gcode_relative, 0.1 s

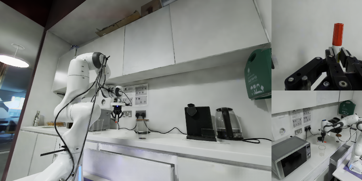R 478 120 517, 0 2 -100, -55 83 1, 17. Camera -365 -583 530, 83 49 26, 50 -86 2

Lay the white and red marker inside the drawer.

G91 G1 X-9.0 Y-8.3 Z0.7 A0.0 B0.0 C-2.4 S0.0
